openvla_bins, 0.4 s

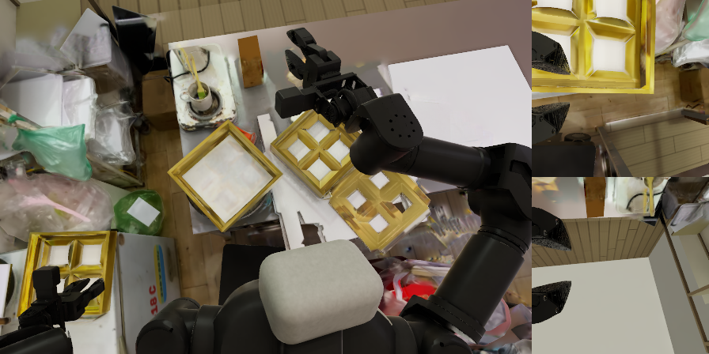R 55 -311 703, -43 -72 55, 2 -62 -78, 40. L -524 318 924, -2 -14 99, 100 -3 1, 35. Camera 1102, 0 -23 -97

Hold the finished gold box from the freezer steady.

128 128 128 128 128 128 111 128 125 150 128 128 128 96
